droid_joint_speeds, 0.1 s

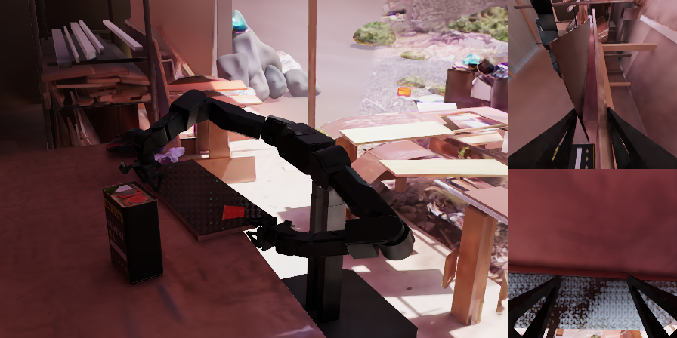R joints -108 28 114 -77 -115 -31 81, 647 -185 54, -6 -2 -100, 21 -98 1, 99. L joints -9 -72 -23 124 -34 15 23, 401 189 7, 44 -90 0, 0 0 -100, 45. Torso joints 180. Base. Camera 1006 1718 808, -35 -87 -34, -93 38 0

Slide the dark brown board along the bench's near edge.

[0.00, 0.00, 0.00, 0.00, 0.00, -0.14, 0.00, 0.00, 0.00, 0.00, 0.00, 0.00, 0.00, 0.00, 0.00, 0.54, 0.000, 0.000, 0.000, 0.00]
